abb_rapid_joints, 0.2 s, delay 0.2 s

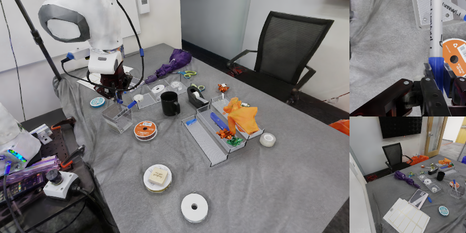R joints -15 -9 -11 -144 8 127 48, 383 -157 227, -6 19 -98, 99 16 -3, 17. Camera 263 -727 615, 39 63 -67, 82 -57 -6
MoveAbsJ [-15.1,-8.9,-11.3,-144.1,8.3,127.1,47.6], vmax, fine, tool0;
g_MoveTo 16.7;

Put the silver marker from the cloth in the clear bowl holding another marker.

MoveAbsJ [-17.9,-13.8,1.5,-159.1,-18.5,149.0,77.0], vmax, fine, tool0;
g_MoveTo 0.1;
